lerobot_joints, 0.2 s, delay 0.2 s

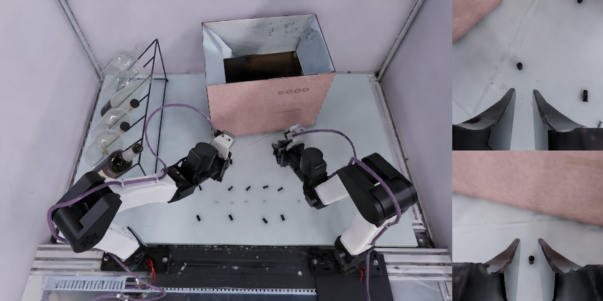R joints 27 97 20 68 -1 1, 359 -126 83, 88 45 -16, 45 -89 -1, 20. L joints -45 84 36 16 -8 -5, 288 47 82, 69 -50 -52, -58 -81 0, 19. Camera -183 9 954, 51 3 -86, 2 -100 -3
{"right_j1.pos": 26.5, "right_j2.pos": 97.3, "right_j3.pos": 20.0, "right_j4.pos": 67.8, "right_j5.pos": -0.7, "right_j6.pos": 0.5, "right_grip.pos": 23, "left_j1.pos": -44.7, "left_j2.pos": 83.7, "left_j3.pos": 35.6, "left_j4.pos": 15.6, "left_j5.pos": -8.0, "left_j6.pos": -4.7, "left_grip.pos": 22}

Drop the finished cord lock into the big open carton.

{"right_j1.pos": 31.8, "right_j2.pos": 96.5, "right_j3.pos": 21.6, "right_j4.pos": 61.0, "right_j5.pos": -0.9, "right_j6.pos": 0.3, "right_grip.pos": 24, "left_j1.pos": -39.7, "left_j2.pos": 82.1, "left_j3.pos": 43.0, "left_j4.pos": -8.8, "left_j5.pos": 12.1, "left_j6.pos": 12.5, "left_grip.pos": 23}
